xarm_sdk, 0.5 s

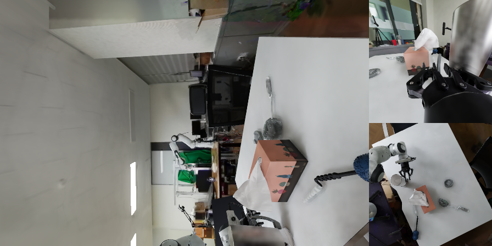R 412 137 94, -17 -98 -7, -98 17 -6, 29. Camera 97 -619 368, 82 57 7, 5 6 -100
arm.set_servo_cartesian([412.4, 136.6, 94.2, -137.6, -84.6, -142.2])
arm.set_gripper_position(294)

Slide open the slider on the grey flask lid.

arm.set_servo_cartesian([424.5, 176.0, 96.9, -136.9, -84.6, -142.8])
arm.set_gripper_position(287)
